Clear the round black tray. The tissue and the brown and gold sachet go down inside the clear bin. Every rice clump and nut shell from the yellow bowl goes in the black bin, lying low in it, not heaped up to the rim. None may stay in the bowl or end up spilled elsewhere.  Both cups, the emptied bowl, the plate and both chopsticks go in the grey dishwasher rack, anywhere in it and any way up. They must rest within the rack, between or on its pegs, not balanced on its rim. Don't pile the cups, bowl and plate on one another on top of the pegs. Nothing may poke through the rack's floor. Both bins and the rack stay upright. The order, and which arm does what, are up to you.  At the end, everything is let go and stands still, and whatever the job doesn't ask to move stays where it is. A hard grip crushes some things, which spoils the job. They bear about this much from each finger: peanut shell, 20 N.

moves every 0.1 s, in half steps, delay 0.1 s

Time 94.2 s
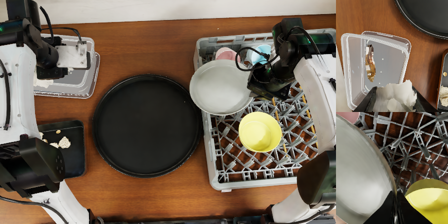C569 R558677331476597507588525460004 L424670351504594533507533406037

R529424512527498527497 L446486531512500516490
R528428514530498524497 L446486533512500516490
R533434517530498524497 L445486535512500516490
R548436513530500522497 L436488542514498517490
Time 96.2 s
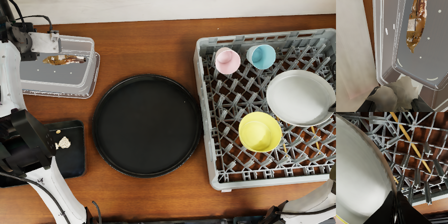C569 R611681321474596512581528449004 L393680376482581555501556417032

R536508541526504515497 L474548504496498507490
R522516540525502513497 L475552500495498505490
R512522542527500512497 L476548501497498507490
R507532537524502513497 L476548501497498507490
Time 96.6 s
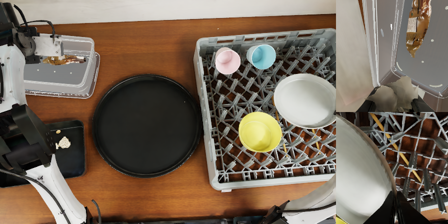C569 R617688322475596513581529448004 L391688378481581556500557418032

R503532530520502516497 L479550499495498505490
R499518533520502516497 L479546499495498505490
R502508534520502514497 L478538501495498505490
R501508533517504512497 L480532501495498505490
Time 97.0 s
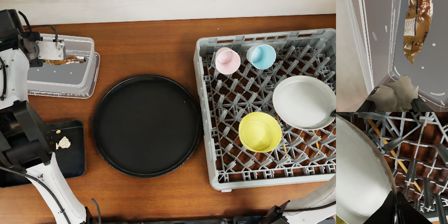C569 R618693323472595515580532449004 L391695380481581555500556417032

R503508530517504510497 L480528501495498505490
R502508528515504511497 L480520503497498507490
R504508528514504509497 L478516503499498506490
R507510529514504507497 L480516503499498506490
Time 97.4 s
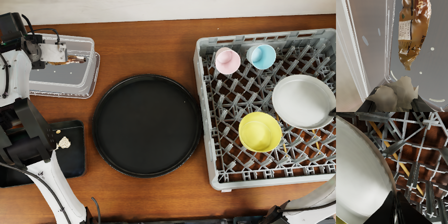C569 R617695324470594517579534449004 L390698380481582555500556417032

R506510527514504507497 L480520501497498505490
R508510527512504507497 L481518498497496505490
R508508525512502506497 L483514496497498505490
R508506525512502506497 L483504496499498504490
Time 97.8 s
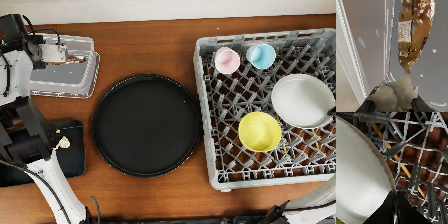C569 R617695324469593518579536450004 L390701381481582555500556417032

R509504522512502506497 L483502496497498505490
R509504522511502504497 L483502496497498505490
R509504522511502504497 L483502496497498505490
R509502521509502504497 L485500495
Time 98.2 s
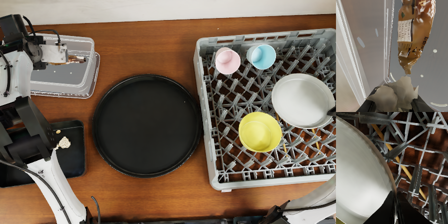C569 R617696325468593518578537450004 L389701381481582554500555417032

R508500519509504502497 L489496498
R508498517508502500497 L494494501
R509496514506502501497 L499492504
R507496511 L499492504
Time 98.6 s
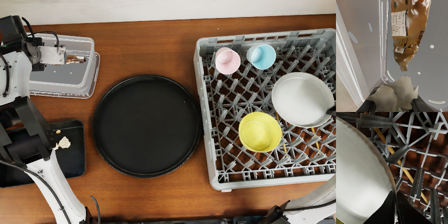C569 R617697326467592520578539450004 L388702380479583553500554416032

R507494511 L499492506
R508492508 L501492504
R508490508 L500496502
R506492507
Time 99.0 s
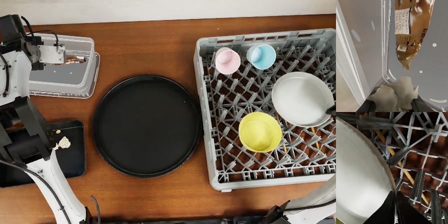C569 R618697327466592521577540450004 L388701380479582553500554416032

R505492505
R501494504
R500494502
R498496500
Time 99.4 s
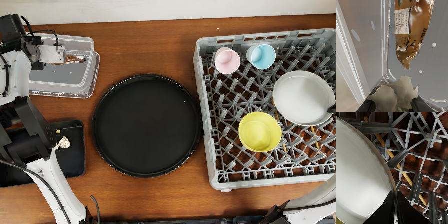C569 R619697327468592521578539451004 L388701380479582553500554416032

R496496501
R496496501
R496496501
R496496501
R496496501
R498496500
R498496500
R498496500502500500519 L506512499496492501490
R498496500502500500519 L510524498490486502490
R498496500502500500513 L507524496490484502490
R498496500 L511528502490484502490
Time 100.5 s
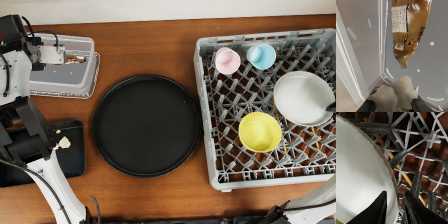C569 R619697327468592521578538451022 L388703380476584550503552414032

L510526506490484502490
R498496500 L506522507490482502490
R498498499 L504522507492482502490
R498498499 L503518505494486501490
